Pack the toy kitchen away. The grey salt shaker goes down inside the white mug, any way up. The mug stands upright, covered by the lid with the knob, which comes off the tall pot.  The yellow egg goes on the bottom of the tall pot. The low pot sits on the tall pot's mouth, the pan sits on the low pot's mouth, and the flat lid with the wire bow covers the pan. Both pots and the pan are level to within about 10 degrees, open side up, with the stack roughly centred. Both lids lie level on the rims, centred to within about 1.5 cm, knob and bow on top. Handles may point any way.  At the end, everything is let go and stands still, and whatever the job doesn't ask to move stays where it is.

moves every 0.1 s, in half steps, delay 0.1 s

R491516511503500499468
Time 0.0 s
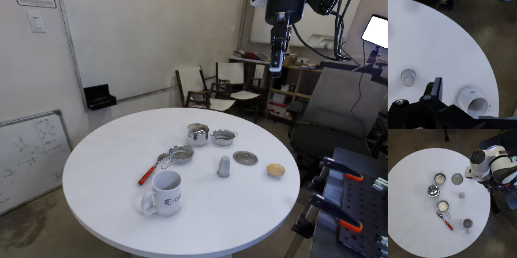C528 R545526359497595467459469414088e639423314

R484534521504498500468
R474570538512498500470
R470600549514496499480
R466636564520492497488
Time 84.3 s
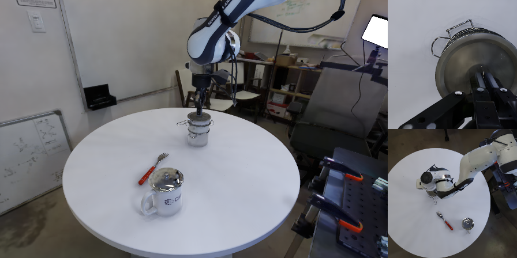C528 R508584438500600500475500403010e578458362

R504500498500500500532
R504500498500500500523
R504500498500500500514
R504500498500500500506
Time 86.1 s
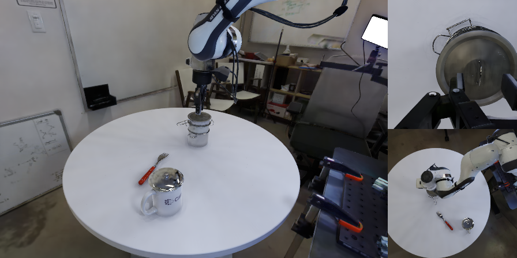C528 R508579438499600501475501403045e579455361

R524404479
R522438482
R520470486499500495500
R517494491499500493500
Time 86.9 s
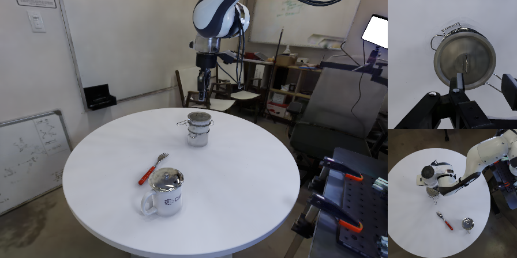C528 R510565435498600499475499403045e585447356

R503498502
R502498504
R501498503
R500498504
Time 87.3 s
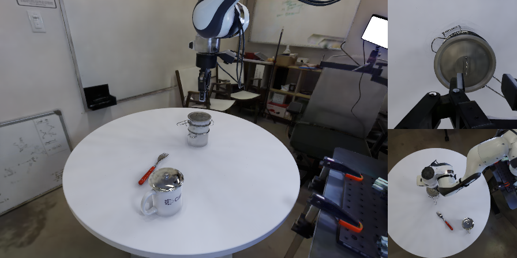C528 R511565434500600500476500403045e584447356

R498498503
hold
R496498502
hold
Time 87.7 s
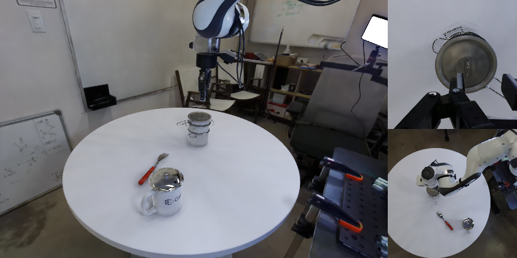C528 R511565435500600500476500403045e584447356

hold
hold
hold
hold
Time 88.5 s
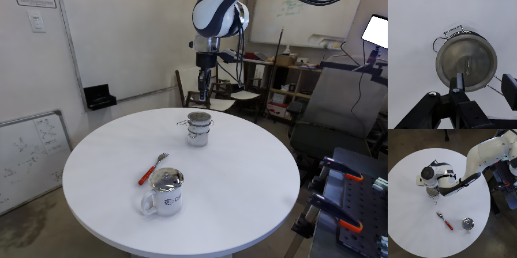C528 R511565435500600500476500403045e584447356

hold
hold
hold
hold
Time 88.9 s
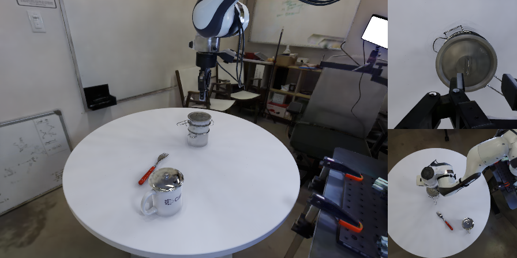C528 R511565435500600500476500403045e584447356

hold
hold
hold
hold
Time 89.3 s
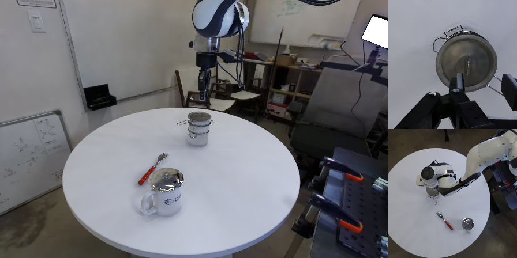C528 R511565435500600500476500403045e584447356

done
